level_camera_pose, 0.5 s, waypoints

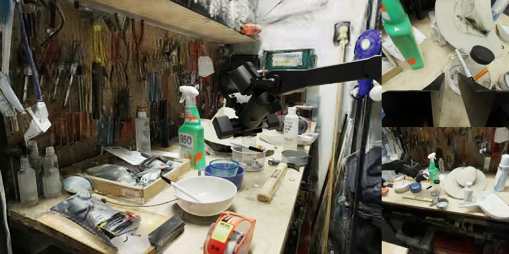R 141 171 762, -18 64 75, 95 -10 31, 20. Camera 290, 0 19 98, 100 1 0
R535543440482564575595490531020

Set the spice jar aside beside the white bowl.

R533556450482564575595491530020
